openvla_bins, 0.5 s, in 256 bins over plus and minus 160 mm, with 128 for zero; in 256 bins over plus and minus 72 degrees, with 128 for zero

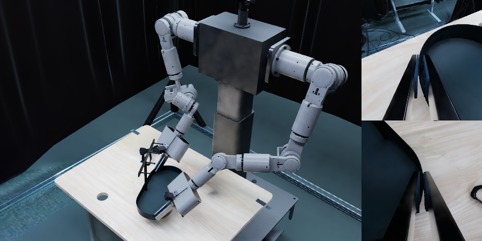R -103 214 1807, -51 84 18, -53 -47 70, 4. L -87 370 1586, -72 67 17, -30 -53 79, 6. Base. Camera 1276, 0 -83 -56

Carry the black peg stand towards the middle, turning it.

148 120 158 128 158 149 0 71 114 165 129 158 148 0 128 128 128
